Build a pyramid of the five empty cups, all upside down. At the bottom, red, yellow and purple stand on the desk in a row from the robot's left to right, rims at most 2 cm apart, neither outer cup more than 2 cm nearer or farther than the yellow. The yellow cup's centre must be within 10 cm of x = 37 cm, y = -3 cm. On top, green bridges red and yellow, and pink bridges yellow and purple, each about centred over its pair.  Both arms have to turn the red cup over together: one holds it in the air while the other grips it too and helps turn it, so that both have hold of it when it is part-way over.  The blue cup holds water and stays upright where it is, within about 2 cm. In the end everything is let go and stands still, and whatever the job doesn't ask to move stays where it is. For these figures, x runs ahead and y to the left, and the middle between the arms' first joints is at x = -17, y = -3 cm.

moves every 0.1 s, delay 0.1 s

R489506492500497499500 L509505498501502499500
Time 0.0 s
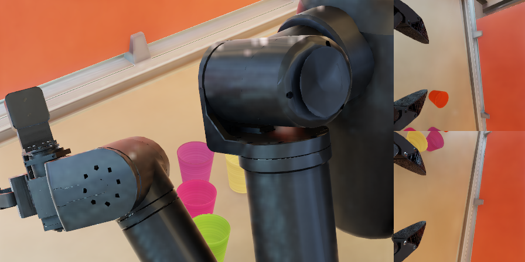C535 R564663554432558545555500583093e633654457 L439664446466558574590498543093e523654361

R477511485500494499500 L517510496502504497500
R471514480499493499500 L519513493502504496500
R472516480499494498500e507497500 L516512493502504497500
R471515480500494498500e508497502 L516512493502504497500e515490482
R481511486500495499500 L510509494501502497500e507490481
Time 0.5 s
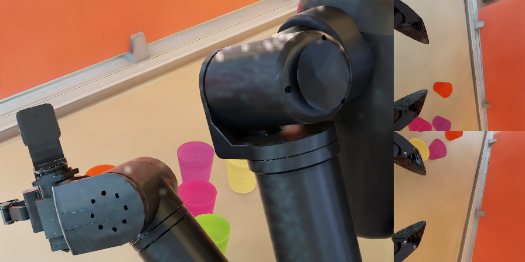C535 R552669546429560538547499588093e634654456 L448668445475555580593491535093e532652358

R480511485499495499500 L508509492500502498500
R476514483499495498500 L513508494501504498500
R471514480499494499500 L516511493501504497500
R480510487500495499500e506498507 L510508495e506488482
R480510487500495499500e507498511 L511509496501502498500e504485478
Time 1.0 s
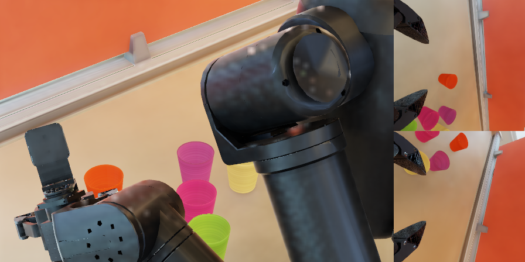C535 R541674538427561531540500592093e634654457 L453671443481554582595488530093e536648352

R477513484500494498500 L514511493501504498500
R473514480499493498500 L516513492501504497500
R473513481500492498500 L517512493502505496500e504484481
R472514481500492498500 L518511494503506495500e499482477
R481509488500494499500 L510510492500504497500
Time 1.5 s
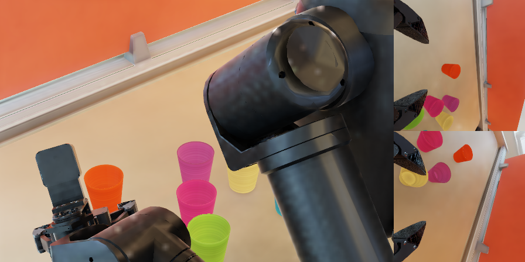C535 R528682529426564522528499596093e634654464 L462676441492551586596481520093e539641342

R482508489500494499500e500499517 L509509494501504497500
R480510487500492498500e499499523 L512508496503506497500e494487484
R480511486500490497500 L512510495503506496500e489485481
R482509488500490497500 L512510494502507496500
R484508489500490498500 L512508495502507495500
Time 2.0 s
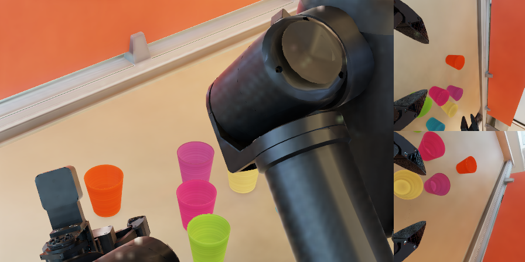C535 R518686522426566511514499599093e632654472 L468680439503547588596475510093e535635335

R486507491500491498500 L510507497503506495500
R492505495500495498500 L505504498502504498500e488493491
R493503496500494499500 L503503499501504498500e486492490
R494504495499493498500 L505504498501505498500
R495504497500495498500 L505503499501503498500
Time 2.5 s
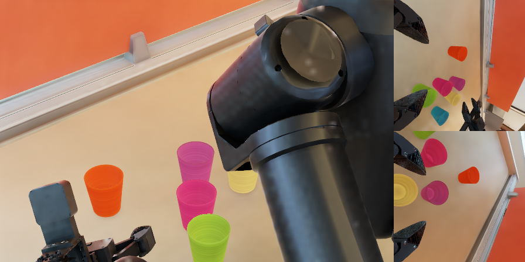C535 R513689519427568501501500600093e630653480 L471682437513543589595470500093e531633332

R495503497500495499500 L502501500
R496503496500494499500
R496503498500494498500 Le495495495
R497502498500496499500 Le494494494
R497501499500496499500 L501502499
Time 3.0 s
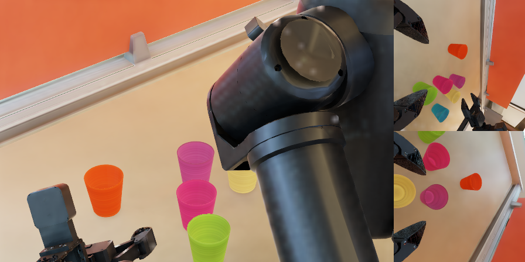C535 R511690517428570495493500600093e629652486 L471682438514543589595469499093e530633331

R497503497500495499500
R496502499501495499500
R498502498
hold
hold
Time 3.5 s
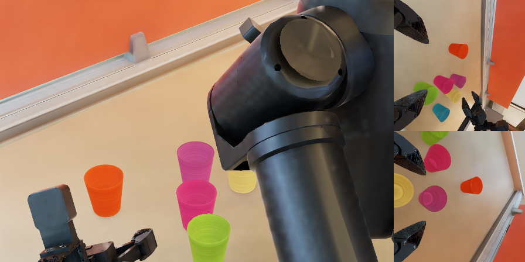C535 R510690516430570491487500599093e628652489 L471682438515543589595469499093e529632331

hold
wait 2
R495511500
R490521500
R486529499
R482530498
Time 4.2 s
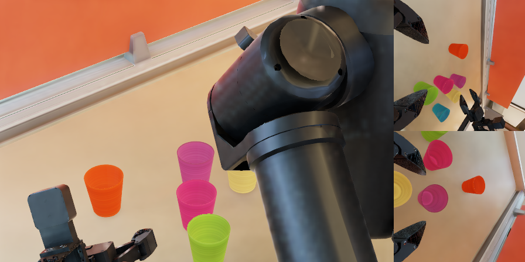C535 R507696516430571491486499599093e626652488 L471682438515543589595469499093e529632331

R487521498
R488516497
R484517499
R484516497
R487512498 Le497496496
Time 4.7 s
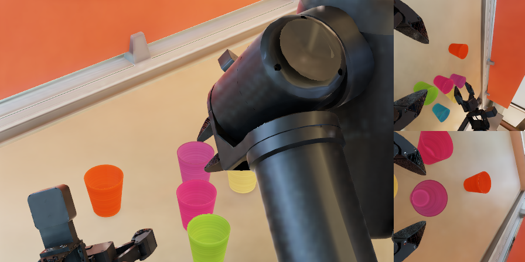C535 R499708515430571490486500599093e620654487 L471682438515543589595469499093e529632331

R492506499500500500460 Le496496496
R497502499499501500460
R498499500500501500460
R499499500500500500460
R499490501500500500460 L503496508501499496500
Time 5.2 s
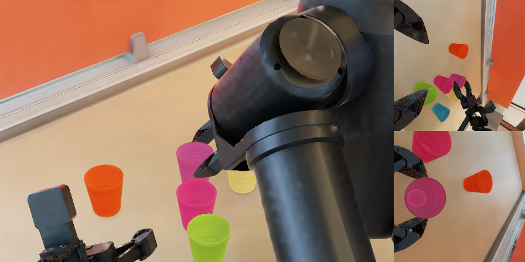C535 R497709515430571490486500599071e618655486 L471682438515543589595469499093e528631330

R499480500500500500460 L506493516502498492500
R498476500495503503490 L508489522503497490500
R499480501490506505490 L508488524503497489500
R500484502486508506490 L508488524503497488500
R499484501484509506490 L508488524503497488500
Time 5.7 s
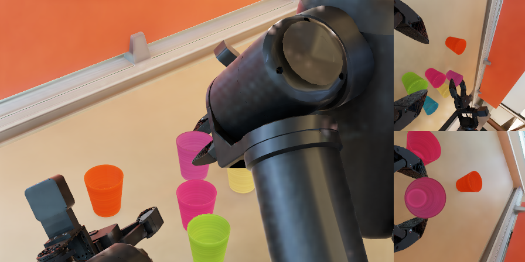C535 R497700515426566486492513599071e617655485 L475679447518537591587451503093e526636335

R499484501484509506490e498503491 L508488524503497488500
R499483501484509507490e499502492 L508488525503497489500
R500484503484509507490 L508488525503496489500
R499484502484509507490 L508487524503496488500
R499485501483509506490 L508487524503497488500e496511514
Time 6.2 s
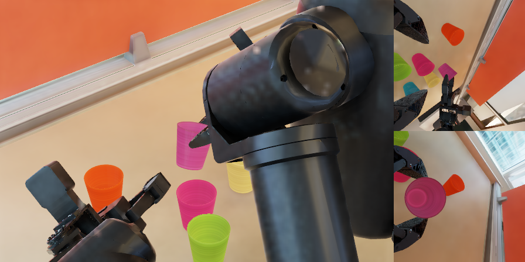C535 R496692514416551480504541591071e615657479 L480674459519529594573432506093e526644343

R500485500483509506490 L507488524503497489500e495510513
R499485501484509506490e498502490 L508492522502497488500
R499485500484509506490e499501491 L508490523503497487500
R501487502484509506490 L507489524504497488500e500509516
R499487501483510506490 L506490524503496488500e499506512
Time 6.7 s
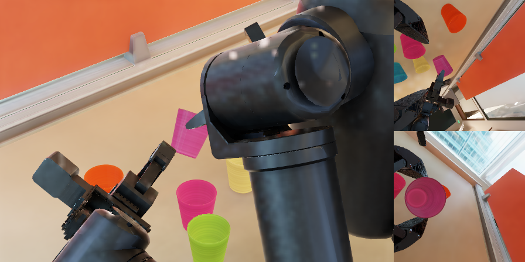C535 R496684514409537480510565576071e612658473 L484669469519520596558419506093e526650352

R498486500483510506490 L507493523502497488500
R498485500483509507490e502500491 L508492524503497488500
R500488501484509506490 L506493523503496488500e501505511
R501490501484509505490 L506493522503497487500e497502505
R500488500483508506490 L506498518502498487500
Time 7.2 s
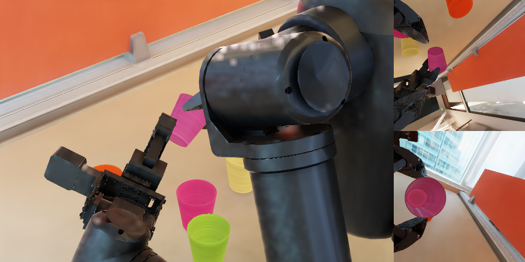C535 R494676513403521487511586550071e610659465 L487664481515512598538408505093e527653359

R499489499483508506490 L504498518502497488500
R499489499484509505490 L501498516502496488500e499501502
R498489497484508505490 L501498514503496487500e495499496
R499495496490504503490e514499496 L503504506500499493500
R499496496492504503490e511499495 L503504504500499494500
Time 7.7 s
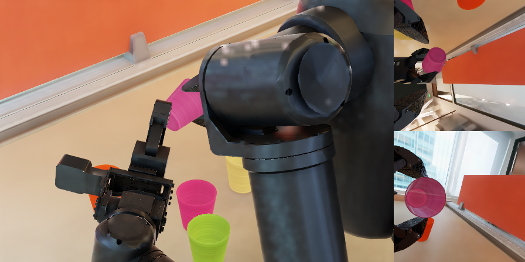C535 R493669513400507498506597521071e615658460 L488663490512504599516401502093e527654361

R499494496490505503490 L500501505501498493500e493497493
R498494494490504503490 L501501506501498492500e489496490
R499494498494503502490e509499498 L504504502500500495500
R499496499496502502490e512499503 L503503502500500497500
R499496496496501502490 L500501502500499496500e489496491
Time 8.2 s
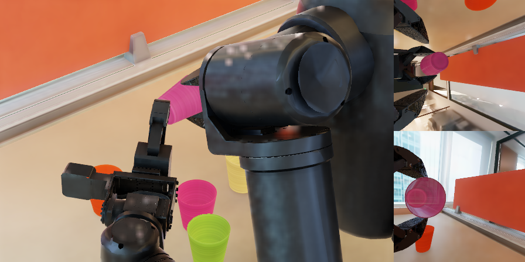C535 R493666513400503504503600508071e618658457 L488664492509502600507400501093e524653359

R499495496495502502490 L500500503501499495500e486495489
R499494498494503502490 L504503502500500496500
R499493499495503502490e514498504 L503502502500500496500
R500496500498501501490e515498509 Le494498496
R500501494 Le494498495
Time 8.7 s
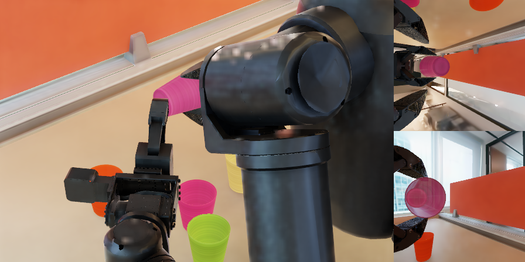C535 R492664513400500509500600500071e621657456 L488663493508500600500400500093e522653357

R499500497
hold
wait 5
L500499508
L501499516
L502499522
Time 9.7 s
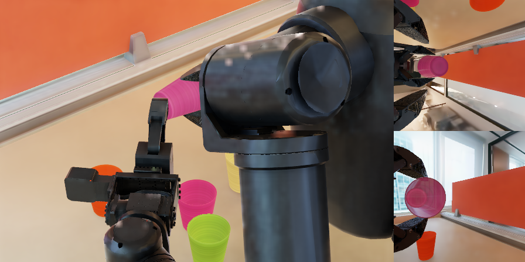C535 R492664512400500507500600500071e623657458 L489663496508500600500400500093e519653358

Re517497515 L502500524e487504512
Re520496519 L502499524500500500494e484504511
R500501497 L504500523500501501494
R500497500 L504500521500500500488
R501498503e516496517 L502500518500500500490
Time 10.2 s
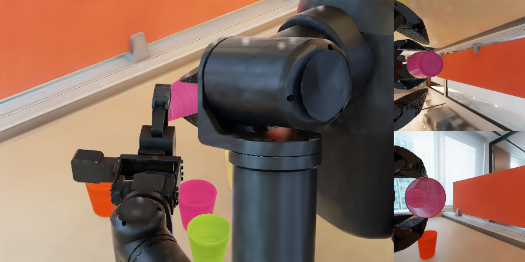C535 R492664511400500507500600500071e627657461 L489663507508500600500400500087e515655364

Re519495521 L501500511500500500460e488500503
R500503496 L499501505500500500460e486498497
L502501501499501501460
L502499501500501500460
R501501500499501500521 L502499501500501500460
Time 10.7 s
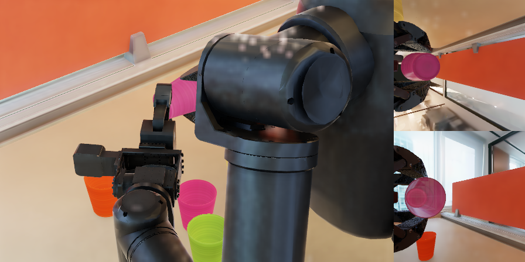C535 R492664512400500507500600500071e631655465 L489664509507500600500400500059e512655366

R501501500500501500521 L502499501500500500460
R514501499500500500519e522492511 L502502507500500501490
R527500499500500500510e533487509 L501506514499501502490e490501510
R529504497503499496500 L501507517496503508490e481500512
R525504498505500495500 L501507516494505515490
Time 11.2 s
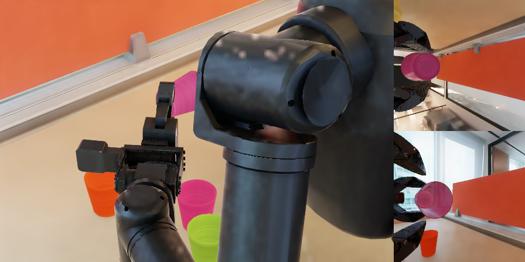C535 R499664511400500507501600501092e638652468 L490665513509502600503400502059e510656368

R522505500509499492500 L500506516494505517490
R520508499512498488500 L500506516493505517490
R519508500514498487500 L501506515493506517490
R518508500515498488500 L500506515493506517490
R517510500514498488500 L500507516493505517490
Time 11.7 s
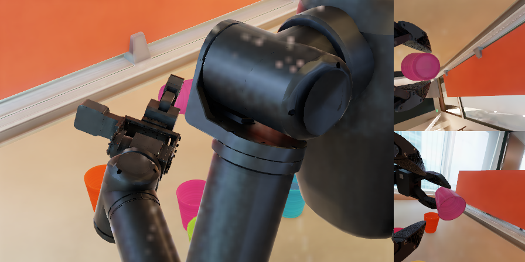C535 R509668510402518505518596521092e649647470 L491669521516518597533407512059e499655376

R517510500514498487500 L501506516493505517490
R516511499514498487500 L501506516493506517490
R515511499514497488500 L500505516493506517490
R515512499514497488500 L499505516493505517490
R515512500514498488500e507494501 L500505516493505517490
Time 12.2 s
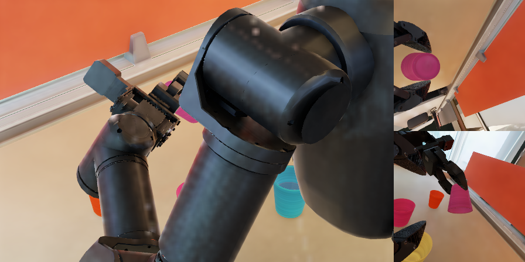C535 R518675510409540509540578548092e656641473 L492673529516538591564426520059e489652388

R514513498514498488500e505495500 L500506516493506517490
R513512499514498488500 L501505517493506517490
R512513498513497488500 L501505517493505517490e493493530
R512513497513497488500 L502504517494506517490e495492530
R512512497514497488500 L502504517494506517490
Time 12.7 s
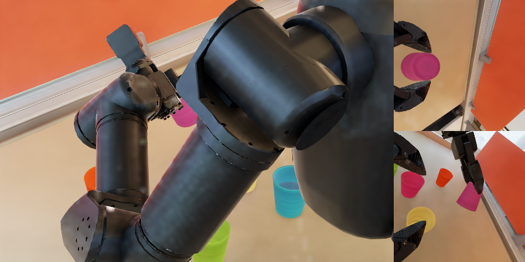C535 R525682510419556518552555565092e659638475 L492677536511553584584450521059e483648400

R510510497513497489500 L500505516493505516490
R504505497507498493500 L502502510496503509490
R503504497508498493500e495504501 L501501509496503510490
R505505499510498492500e495505501 L498505508495504513490
R502503497507498494500 L501500509497503510490
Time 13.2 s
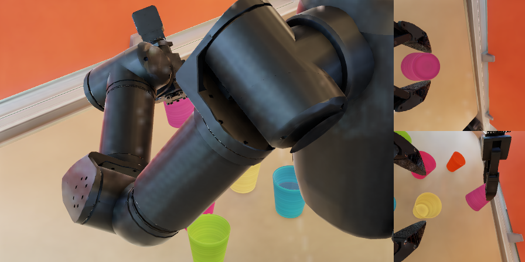C535 R530688510430566528557528577092e658638478 L492680542503564577596476517059e481643412

R502502499507498494500 L500502506496503509490
R502502499509498493500 L500504505495503510490e493487516
R502502498509498493500 L499502507496503511490e493486517
R500500497505499497500 L499501504497502507490
R500500498505499497500 L499502503497502507490
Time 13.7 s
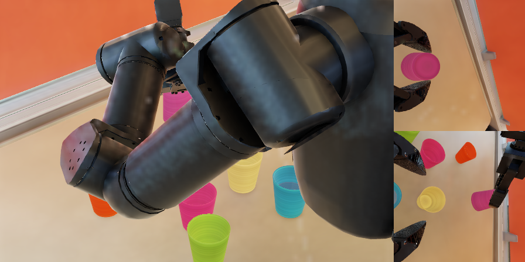C535 R532689510437570535557511581092e655640480 L492681544496569572599492513059e479638420

R502503499507499494500 L499503504496503509490
R500502498506499495500 L500502505497503509490
R498499498502499498500 L499500504499501504490
R498498498
R498498500
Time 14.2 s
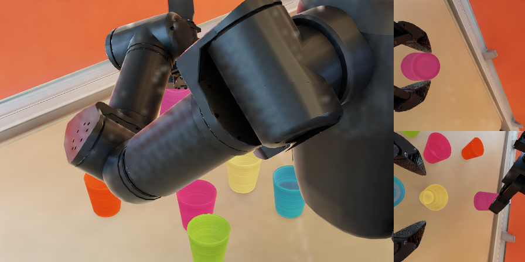C535 R533691509442571539556500583092e652642481 L492683546491572569599503510059e479636424

R499498500
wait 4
R495510503 L500512500
R491521506 L500524500
R489529507 L502536498
R487530507 L501541497
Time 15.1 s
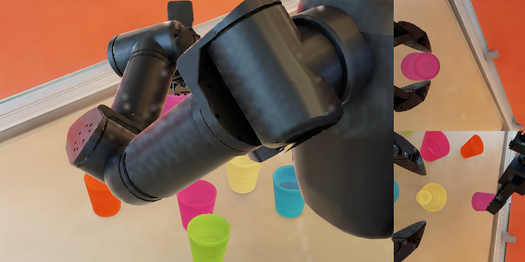C535 R530695512441571540557500582092e650643481 L492687547491571570599503510059e480637424

R490522505 L500532496
R490519505 L501529496
R487520508 L500530499501500499490
R488518508 L501529497
R490514506e489507497 L503523496
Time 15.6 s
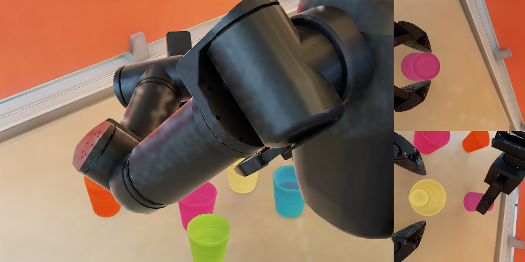C535 R524707516442571540557500582092e644647482 L491704546491571570599502510059e482640422

R494508503501500500460e493505496 L502511499499501500516
R499504500500500500460 L503504499499501500516
R500502499500500500460 L501501499500500500513
R500502499500500500460 L501500499500500500507e496497500
R501491499500500500460 L502490489e490499490
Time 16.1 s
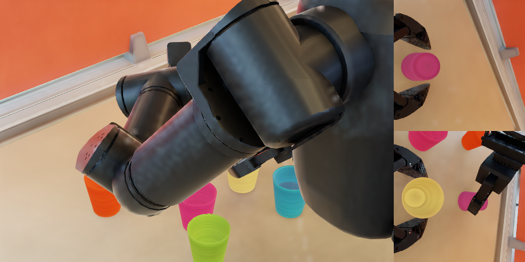C535 R522708517441570540557500582072e642648481 L492707546492571570599501510073e482641420

R501481499500499499460 L501480479
R499477502497500503490 L501476473502499497513
R498481504494502507490 L500478471503498493512
R501486503494502507490 L497481471503498493510
R501487501493501507490 L494482470504497492511
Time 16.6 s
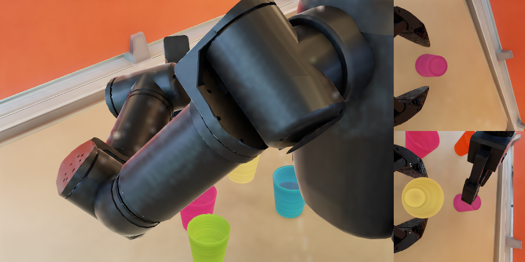C535 R521700516437569535557511581072e644648480 L492696534495569572599495512085e476641408

R499486501491501508490 L494483468505496489508
R499487503492502507490e505499491 L493485469504496489505
R498487503492502507490e503501490 L493486469504496489500
R495486500490502509490 L492485468505496489500
R496487501492502508490 L491487468504496490500
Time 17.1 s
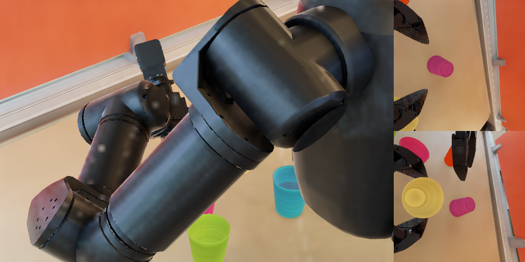C535 R520694515429565526556530577072e646647478 L490688520502564577596477516092e473641390

R496488501492502508490 L491487468504496489500e501495458
R494488500491502508490 L492486467504496488500e502493456
R495490502491502507490 L491488468504496489500
R493490501491502508490 L491487469504496490500
R492490502491503509490 L491487467504496489500
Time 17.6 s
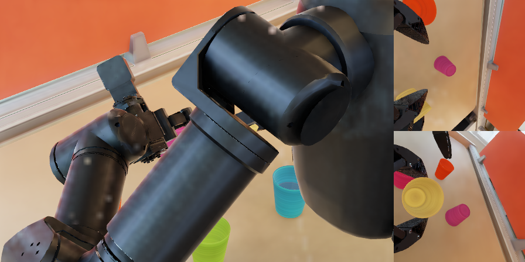C535 R516686515420557518552552568072e647647475 L485680503510555583587455520092e472636366

R493491500491502508490 L491488468504497489500
R493491500491502508490 L491489467504496489500
R491489501491502508490 L491487466504496489500
R492491501491502507490 L493490469503497490500
R490490501490502509490e490507490 L493488470503496489500e504472470
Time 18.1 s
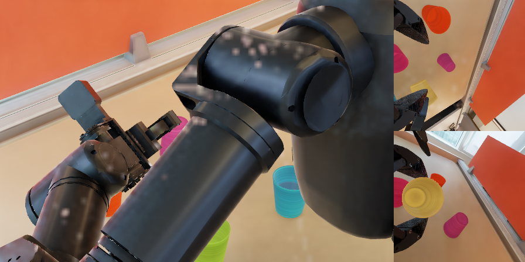C535 R512681514412547511545570556072e645649472 L481672488515545588575437519092e472623348

R487488501488503511490e488508488 L495485468505495486500e507469469
R491492501492502507490 L495491478503496490500
R491492501492502508490 L503494492502497490500
R487488500488502511490 L510486502506496486500
R485488500487503512490 L512490510507494483500
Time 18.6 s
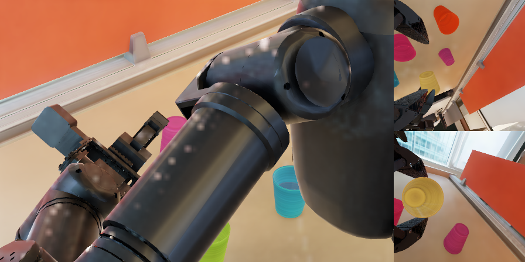C535 R506675513406532506532586539072e640652468 L481665480517533593558421518092e475617340

R484487501487503512490 L512496516507494483500
R484488499486503512490 L511499518507494483500
R484487499486503512490 L509500516507494482500
R484488497487502512490e493502502 L508500513506495483500
R486490498489502510490e497501507 L505500511505495485500
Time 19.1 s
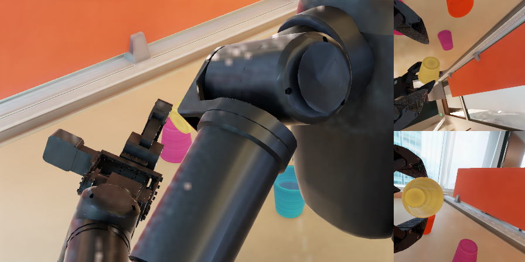C535 R497667513401511507512598514073e633655464 L486664488515517597531405511092e483629342

R491496496492500506490 L503500508504496489500e516517505
R492495497494500505490 L503501506504497491500e515514504
R492494499495501505490 L503500505504497491500
R493494499496501505490e501499507 L502501504502498492500
R495496499496501503490e504498511 L502500503502498493500
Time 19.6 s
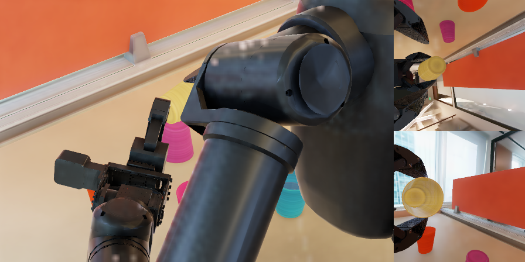C535 R493664513400501508502600502073e631655465 L487664491512508599515401506092e490636344

R495499496497499502490 L501500503502498494500
R496500497 L501501502501499496500
L501501503502498494500
Re505498508 L502500504504497491500
Re506497510 L503501504503497491500
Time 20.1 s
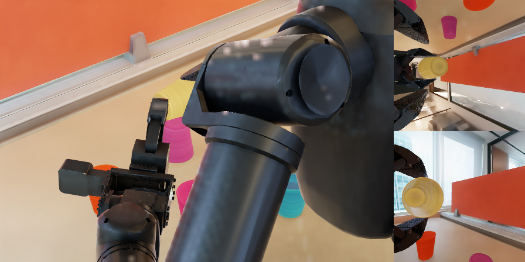C535 R492664512400500508500600499073e632655468 L488663492509502600505400501092e493638345

L501501502501498495500
hold
hold
hold
hold
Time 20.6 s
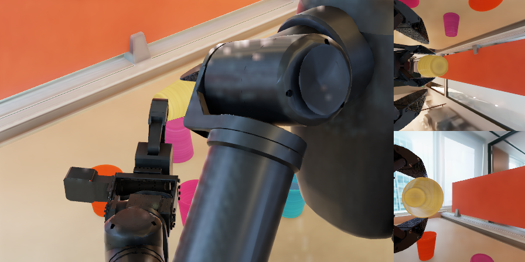C535 R492664512400500508500600500073e633654469 L488663493508500600501400500092e495640346

hold
hold
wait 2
L501501513
L502501525
L502499530
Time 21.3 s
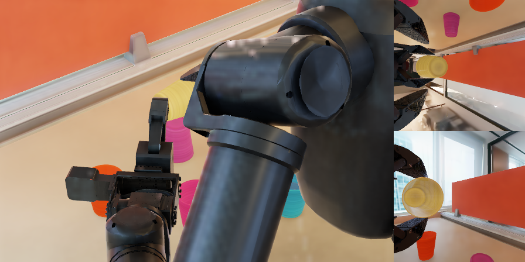C535 R492664512400500508500600500073e633654470 L489664497508500600500400500092e495643349

L502499529
L502499524500500500488
Re504498506 L501499518500500500488
Re505498507 L500500510500500501460
L500500504500500501460
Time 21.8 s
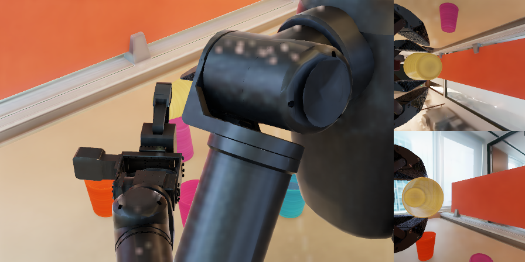C535 R492664512400500508500600500073e634654471 L490664507508500600500400500080e496648358

L500501501500500500460
L500500501500500500460
R501500500500500500520 L500500501500500500460
R501500500500500500520 L500500500500500500460
R511500499500500500518
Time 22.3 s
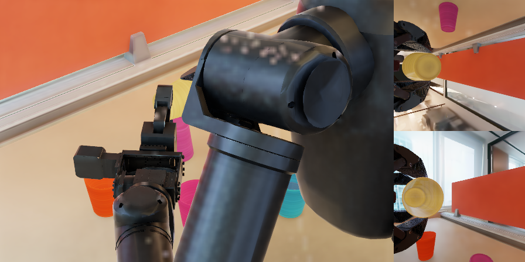C535 R492664512400500507500600500083e636653471 L490664508507500600500400500059e495649359

R522500499500500500509
R526502499499501500500 L497504505500501501490
R526502499 L494507510
R523500499496500504500 L493506512497503508490
R521499500493500508500 L495506511494505515490
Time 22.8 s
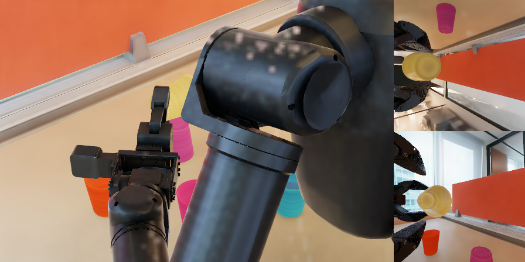C535 R503662511400496508496600497092e643650469 L488667511510503599505400502059e493649362

R519502500492500508500 L494504510493505517490e484497511
R518503500493500507500 L495505510493505517490e485497512
R516501501493501508500 L494504510494506517490
R514500501492501508500 L493505510493506517490
R512499500492500508500 L493506509493505517490
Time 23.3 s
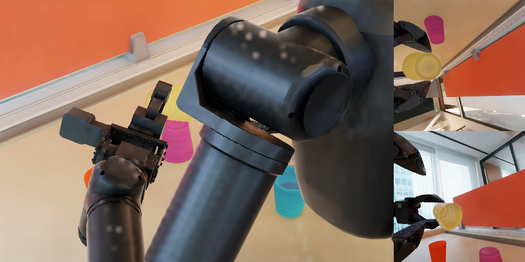C535 R511661510402481509479596483092e646648468 L485670516516520597536408514059e484647369

R510497501492500508500 L495505509493506517490
R507498501493500507500 L495505509493506517490
R506498500494500507500 L493504510493506517490
R503500500496501504500 L494506510493506516490
R500502500 L494505510493506517490e489495520
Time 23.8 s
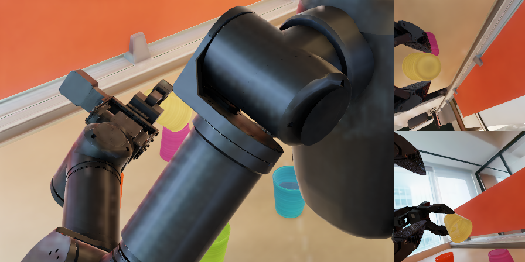C535 R515659510405470512467591473092e646649467 L482673521517538591563425519059e476643378

L494506510493506517490e491495521
L495503512494505516490
L495504511493505517490
L497504510493506517490
L496504511494506516490
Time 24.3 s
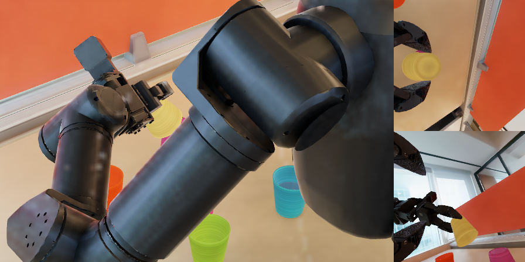C535 R515659510406470512467590473092e646649466 L479677525511553584583449521059e471640388

L496505511493506516490
L496506510493506516490
L497503510494506515490
L499503506496504510490
L500502506497503509490e501498514
